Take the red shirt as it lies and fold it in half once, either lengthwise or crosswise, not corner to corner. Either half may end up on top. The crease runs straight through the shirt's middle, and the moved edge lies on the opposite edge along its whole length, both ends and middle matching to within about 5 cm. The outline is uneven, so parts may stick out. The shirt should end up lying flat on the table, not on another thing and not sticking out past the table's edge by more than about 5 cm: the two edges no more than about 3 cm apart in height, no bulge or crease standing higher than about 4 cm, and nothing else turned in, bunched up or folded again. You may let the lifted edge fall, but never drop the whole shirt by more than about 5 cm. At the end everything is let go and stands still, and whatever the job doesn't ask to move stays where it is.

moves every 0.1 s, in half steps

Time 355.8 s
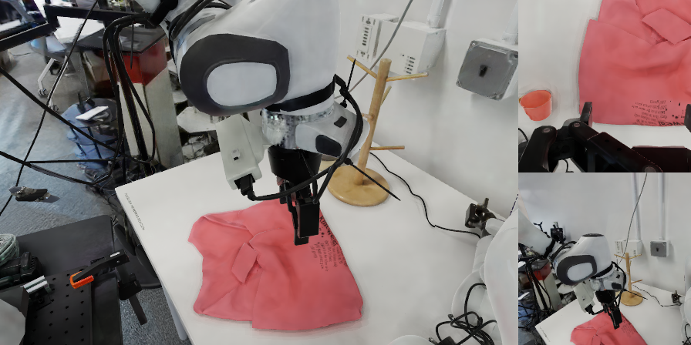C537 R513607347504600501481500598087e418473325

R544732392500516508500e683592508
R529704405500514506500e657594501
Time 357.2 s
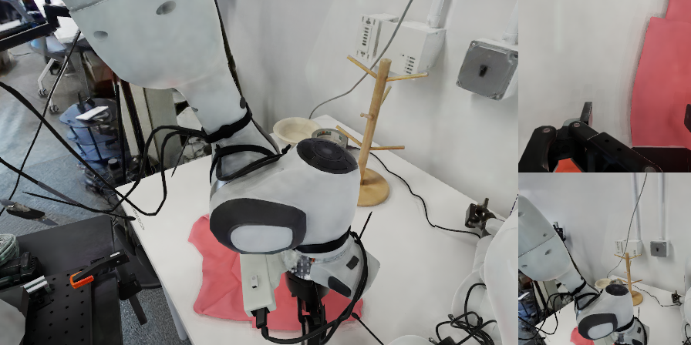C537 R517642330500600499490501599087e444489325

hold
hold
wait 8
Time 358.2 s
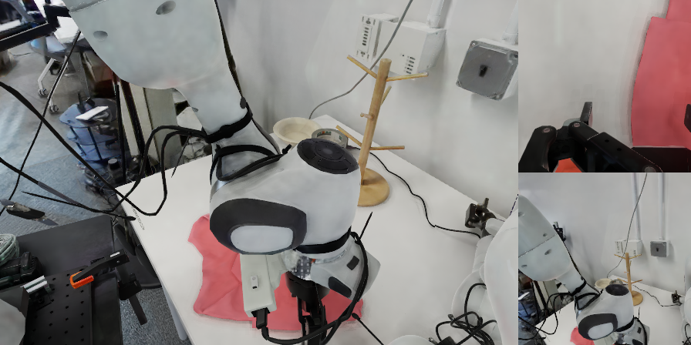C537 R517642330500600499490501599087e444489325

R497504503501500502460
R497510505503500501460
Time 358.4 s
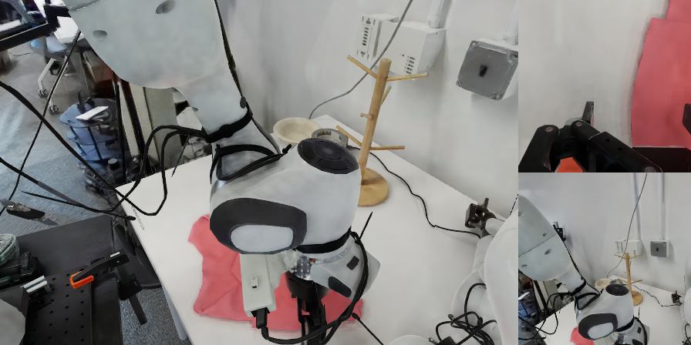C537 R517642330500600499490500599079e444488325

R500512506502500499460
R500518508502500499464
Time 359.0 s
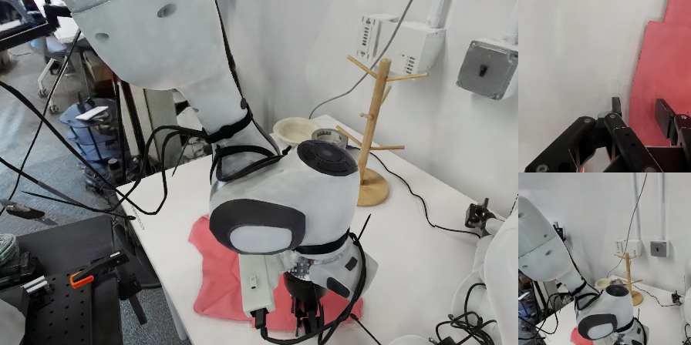C537 R516643330499600500489500599038e444489325

R505536509
R509536508
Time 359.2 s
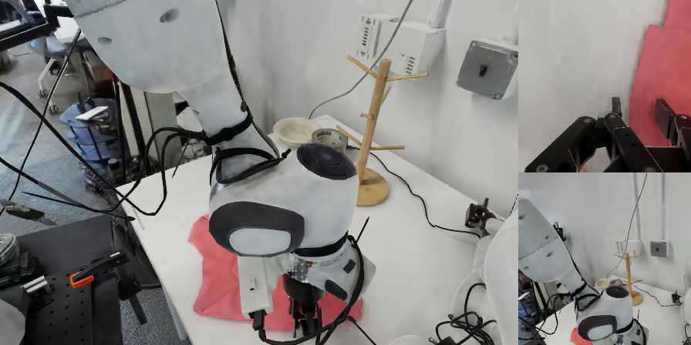C537 R515645330498600500489500599038e445489325

R513534508
R515534508
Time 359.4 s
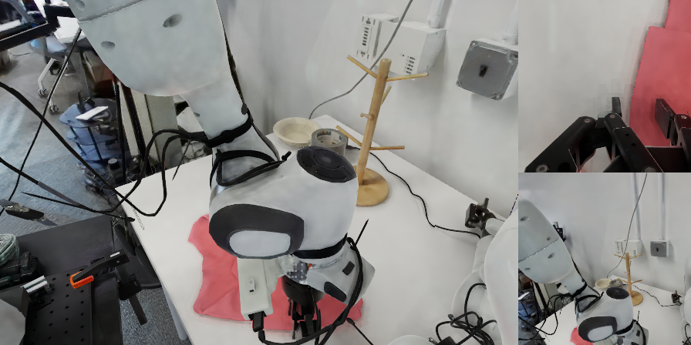C537 R515645330498600500489500599038e445490325

R515534508
R515534508
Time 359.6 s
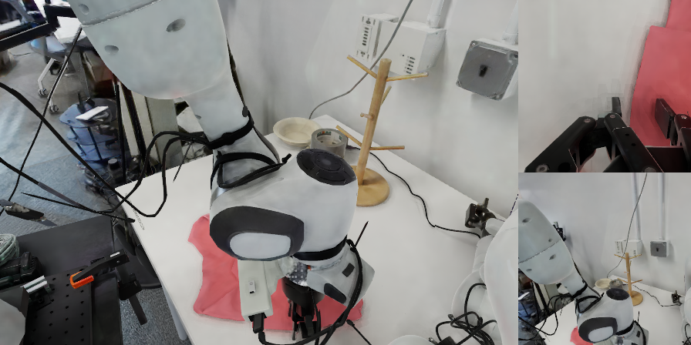C537 R515646330498600500489500599038e446491325

R515534508
R515534508
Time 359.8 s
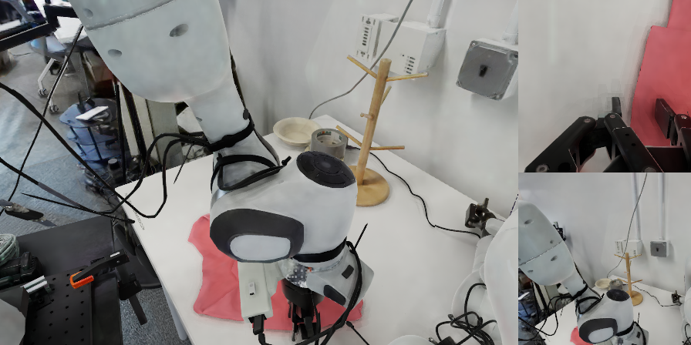C537 R515647330498600500489500599038e447491325

R515536508
R515536508
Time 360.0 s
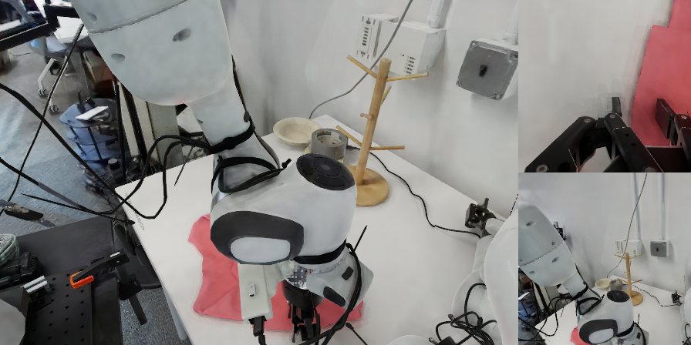C537 R515648330498600500489500599038e447492326

R515536508
R500500500500500500500
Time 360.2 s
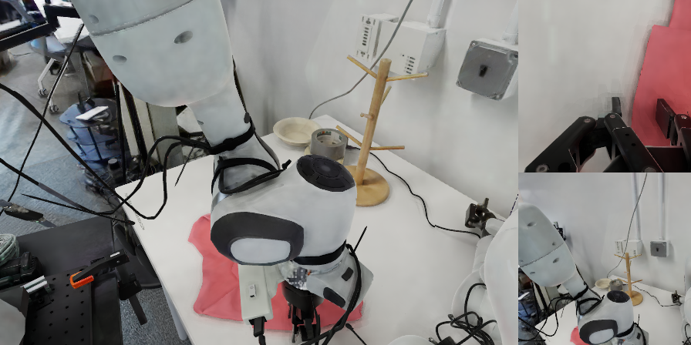C537 R515648330498600500489500599038e447492326

hold
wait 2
R498500501500500500462
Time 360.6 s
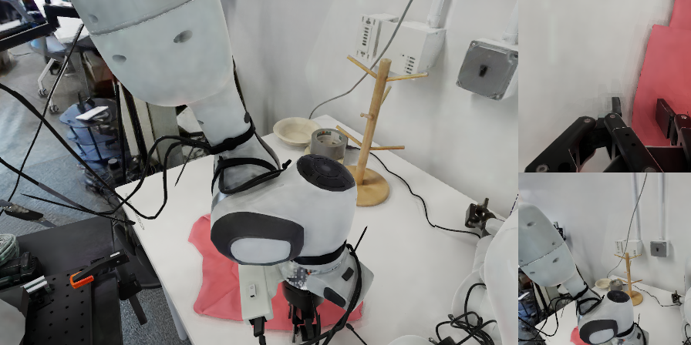C537 R515648330498600500489500599037e447492325

R498500501500500500462
R498500501500500500465
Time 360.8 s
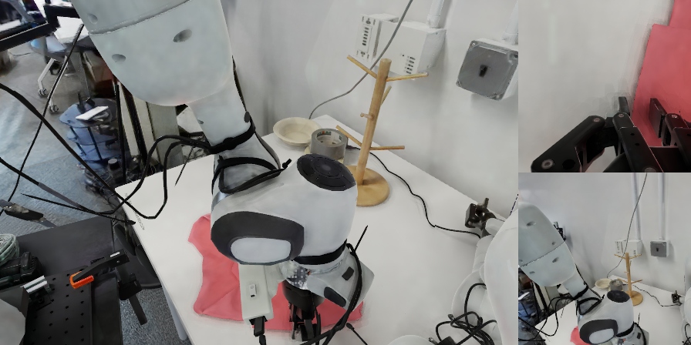C537 R515648330498600500489500599020e447492325

R498502501500500500475
R498500501500500500485
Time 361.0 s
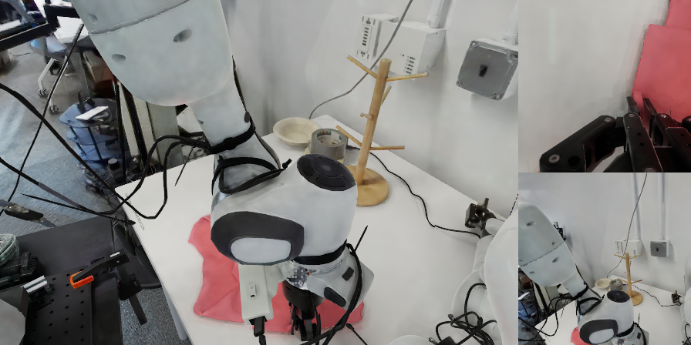C537 R515648330498600500489500599009e447492325

R498500501500500500491
R498500501500500500491
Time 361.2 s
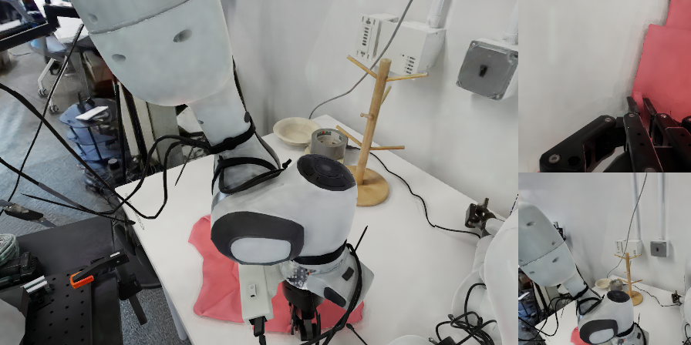C537 R515648330498600500489500599009e447492325

R499474503499500498491
R499446504501498496491
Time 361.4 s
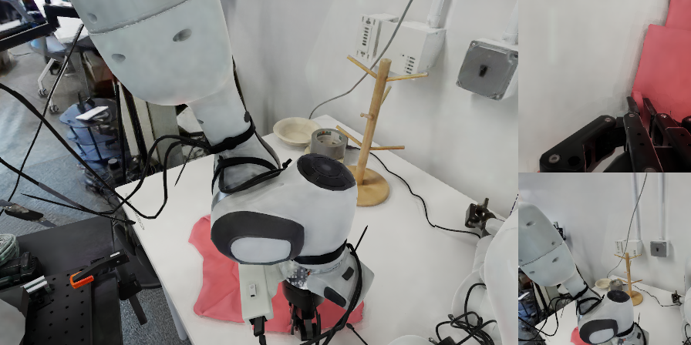C537 R515647330498600500489500599009e446491325

R497404516
R491370526
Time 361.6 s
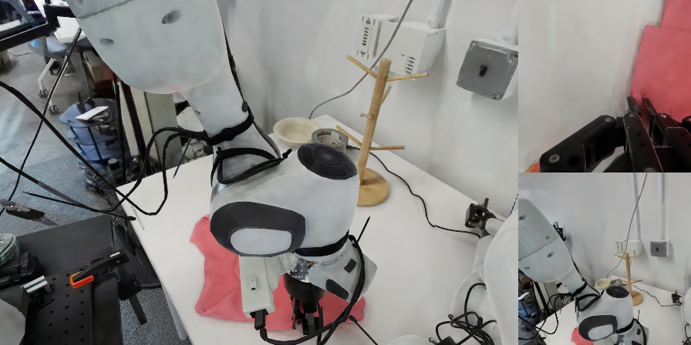C537 R516642331499600500489499599009e443488325

R484350543499496496491
R477344555
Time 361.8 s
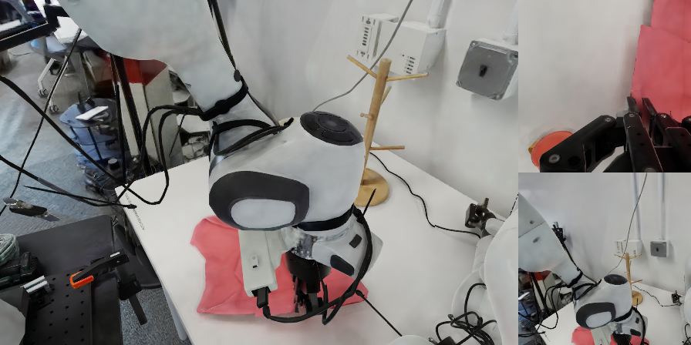C537 R516632334499600501487499599009e437483325

R471354574497496499491
R465368584497496499491
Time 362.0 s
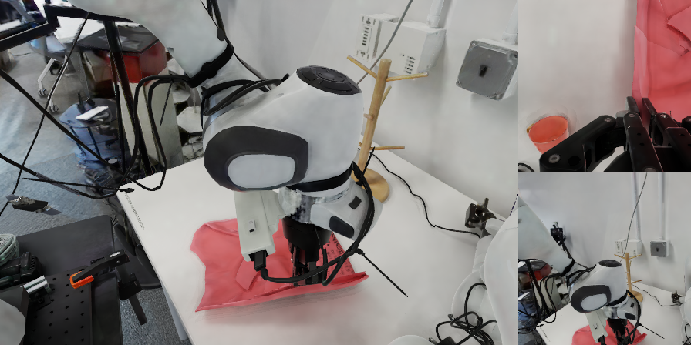C537 R515621340499600501486499599009e429478325

R463386597497496499491
R464402606495496497491
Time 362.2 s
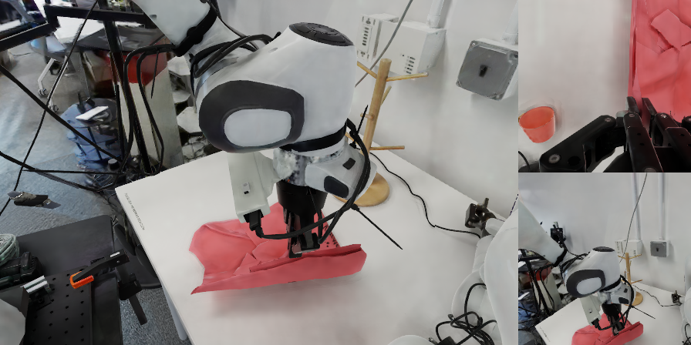C537 R513612347499600501484499599009e422475326

R467426602493496498491
R470444597489496497491
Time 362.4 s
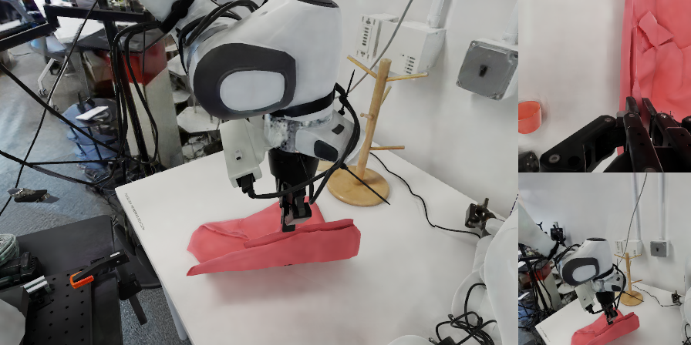C537 R510606355500600500482500598009e418473326

R477458587489498497491
R483470587487498498491
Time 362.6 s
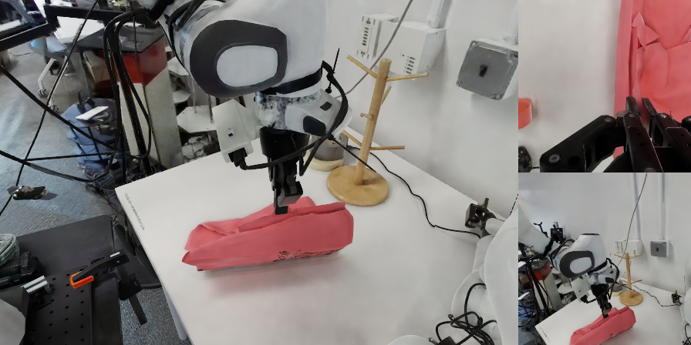C537 R507603362500600497480503598009e415472327

R486478590486498496491
R488484590484498497491
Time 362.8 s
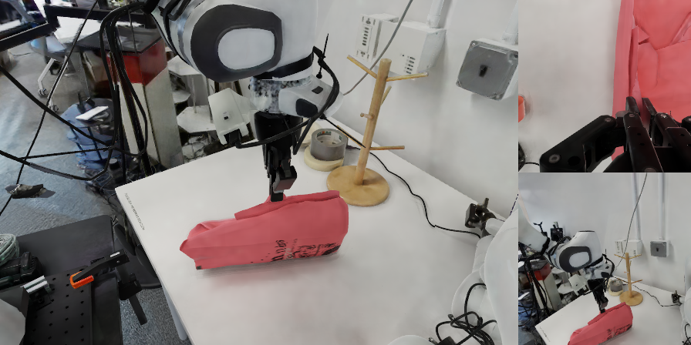C537 R506602368501600494478506597009e414472329

R490494595484498495491
R491504599482498495491
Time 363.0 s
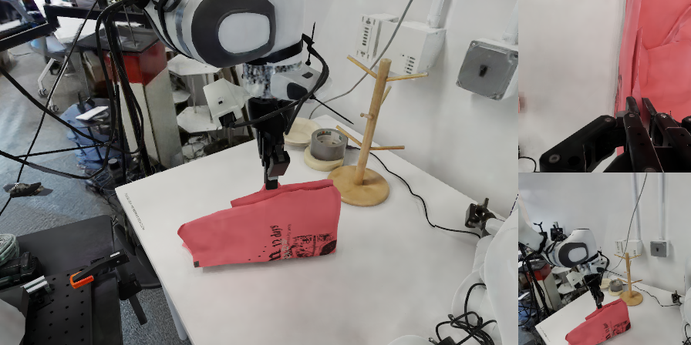C537 R503600374502599490477510597009e414472330

R495514598482498495491
R498528601482498495491
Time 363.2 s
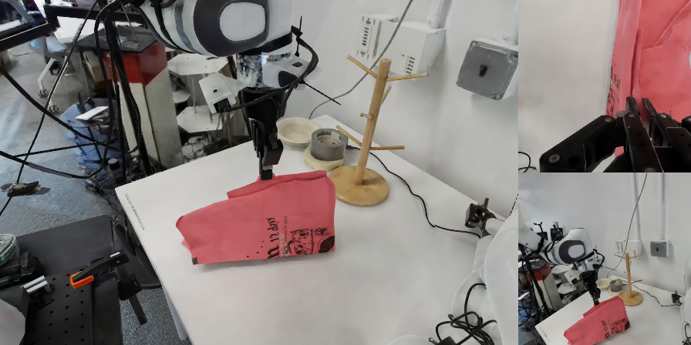C537 R501600380504599485476515596009e415473333

R501538602480498496491
R502544600480498496491
